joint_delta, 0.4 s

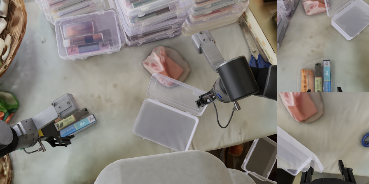R joints 50 61 -80 -125 142 35 -78, 254 -185 105, 0 0 -100, 17 -98 0, 56. L joints 30 52 2 -123 6 35 -57, 253 210 71, 15 -41 -90, -94 -34 0, 62. Camera 108 35 1142, 18 -3 -98, -17 -99 0

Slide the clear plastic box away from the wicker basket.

R528501469500502491513499 L369450638512551581501499
